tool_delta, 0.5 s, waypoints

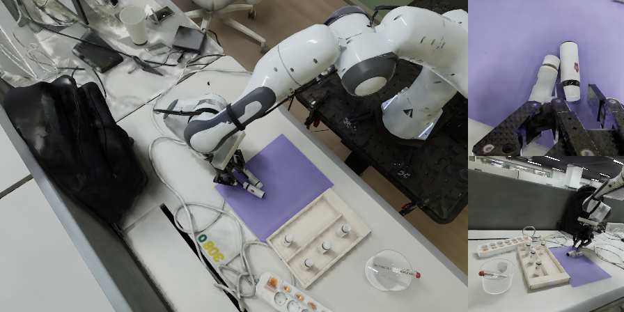R 35 996 397, 61 72 -33, -51 3 -86, 30. Camera 1041, 1 90 44, 100 -1 0

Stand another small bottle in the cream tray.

R493502522497500498499
